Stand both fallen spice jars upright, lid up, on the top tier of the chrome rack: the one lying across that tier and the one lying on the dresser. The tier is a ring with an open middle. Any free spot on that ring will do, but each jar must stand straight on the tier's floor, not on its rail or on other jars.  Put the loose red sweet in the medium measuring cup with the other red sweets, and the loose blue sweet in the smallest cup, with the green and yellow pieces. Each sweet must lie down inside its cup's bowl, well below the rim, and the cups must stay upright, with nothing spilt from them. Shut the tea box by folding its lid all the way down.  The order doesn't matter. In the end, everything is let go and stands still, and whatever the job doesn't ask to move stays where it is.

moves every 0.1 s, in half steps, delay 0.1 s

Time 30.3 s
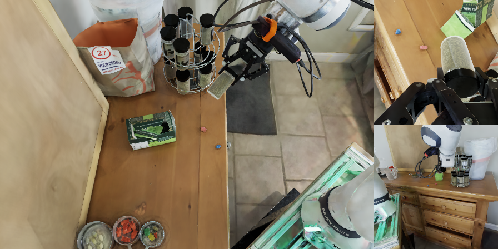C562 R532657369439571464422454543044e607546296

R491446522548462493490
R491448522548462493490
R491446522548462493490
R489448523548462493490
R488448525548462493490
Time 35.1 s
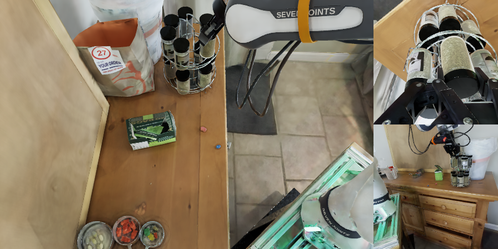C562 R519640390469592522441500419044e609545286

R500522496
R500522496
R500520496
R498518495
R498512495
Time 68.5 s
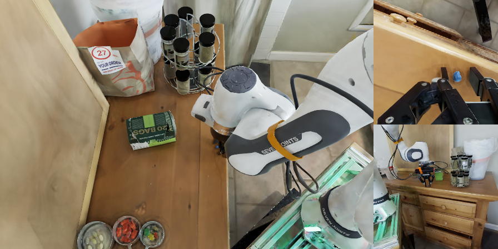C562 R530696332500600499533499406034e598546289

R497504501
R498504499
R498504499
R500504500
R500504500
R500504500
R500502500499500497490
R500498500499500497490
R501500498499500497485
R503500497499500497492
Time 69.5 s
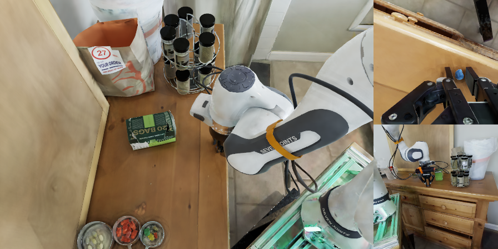C562 R529696332500600499533499406023e597546290

R506496496499500497487
R508490495499500497493
R509488493499500497486
R508488495499500497491
R508488495499500497493
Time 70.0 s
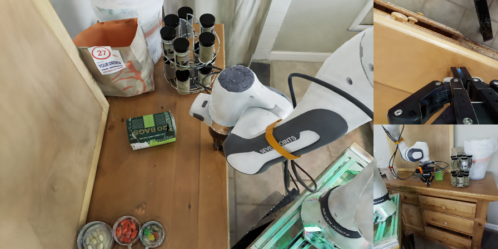C562 R529696332500600499533499406008e597546290

R508488495499500497493
R508488495499500497493
R508488495
R508488495
R507488494
R504488495
R498450493
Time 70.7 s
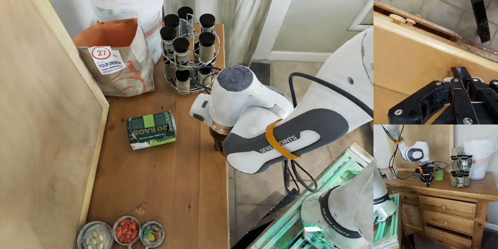C562 R530696332502600498533498406007e597546290

R494414489
R473414466
R452428441
R447454428
R442480417
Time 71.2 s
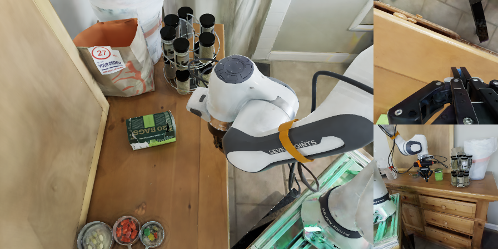C562 R527684328502600500533499406007e606545282

R440492417
R436498417
R430500415
R427502411
R425504411495502502493
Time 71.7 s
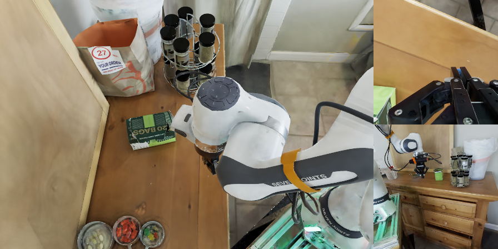C562 R518681314501600502533501406007e607545278

R425506411493502502493
R424508408493502502493
R424508408492502499493
R424510408492502499493
R424510408492502499493
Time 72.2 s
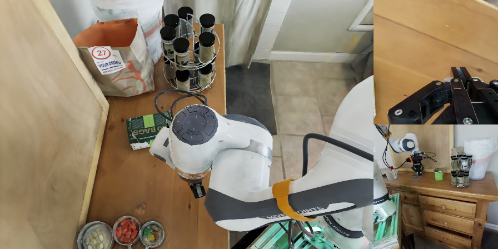C562 R507680300500600502533502406007e602546279

R424510410494502500493
R425510411
R425510411
R428512416
R442512434
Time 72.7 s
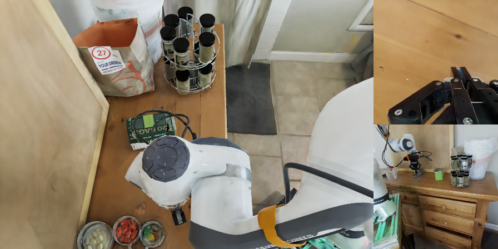C562 R496679284499600501532501405007e595546280

R449514444
R454514452
R458514454
R462514455
R467514459
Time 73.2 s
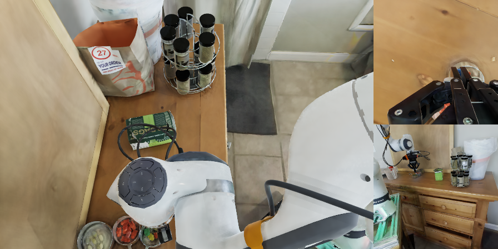C562 R489678276500600500532501405007e589548282

R471514465
R474514468
R475514471
R476514469
R476514469
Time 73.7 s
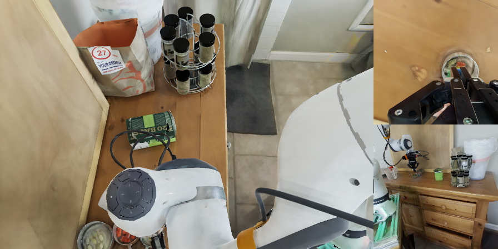C562 R486678272500600500532500405007e586548283

R480514473
R483514478
R487514484
R488514487
R488514487
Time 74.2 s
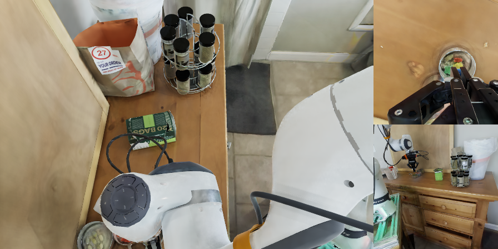C562 R485678271500600500532500405007e585549284

R488514487
R490512487
R493510491
R495506496
hold
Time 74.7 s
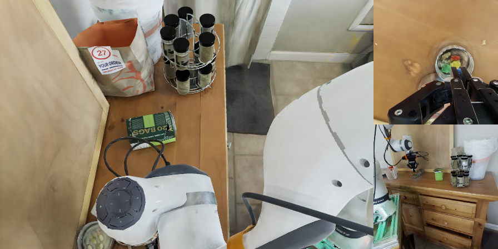C562 R484680269501600499532499405007e582549284

hold
R499496502
R501498503
hold
hold
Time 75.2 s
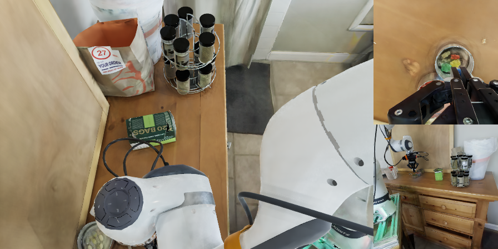C562 R483680269501600499532498405007e581550285

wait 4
R502524501
R504550501
R504566500
R505576498
R501560496496500499514
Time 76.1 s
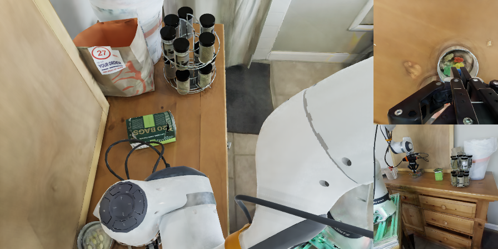C562 R484685269500600500532500405007e580550286

R500540496496500499512
R500522496498500499512
R498510495
R498506495
R497506497
